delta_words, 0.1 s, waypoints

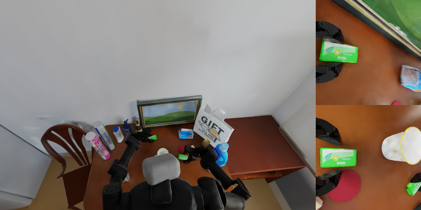R 193 1283 497, -51 85 17, 24 -5 97, 64. L -95 1283 698, 55 76 34, 41 11 -90, 40. Camera 1296, -2 74 67, 100 3 0

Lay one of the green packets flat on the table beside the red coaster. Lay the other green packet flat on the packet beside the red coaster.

R right 5 up 16 L up 16 near 3 tipaway 0 close 40
